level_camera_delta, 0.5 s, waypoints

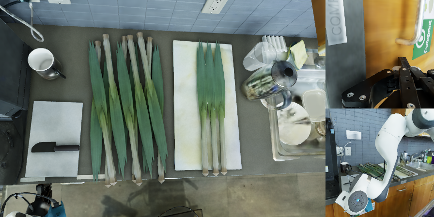R -310 974 -116, -1 70 72, 1 72 -70, 0. Camera 998, 14 97 18, 99 -14 0

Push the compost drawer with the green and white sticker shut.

R495507509499499500501
